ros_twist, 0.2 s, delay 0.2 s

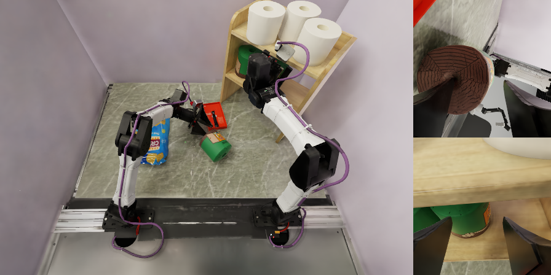R 481 -281 356, 70 -71 -7, -71 -69 -12, 67. L 383 -19 98, -16 -92 -37, 8 -38 92, 68. Camera -121 11 857, 52 -3 -86, -2 -100 2

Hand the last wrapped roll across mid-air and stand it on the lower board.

right_twist: {linear: {x: 0.000, y: 0.000, z: 0.000}, angular: {x: 0.00, y: 0.00, z: 0.00}}
right_gripper: {position: 0.069}
left_twist: {linear: {x: -0.008, y: -0.016, z: 0.002}, angular: {x: 0.00, y: 0.01, z: 0.01}}
left_gripper: {position: 0.068}
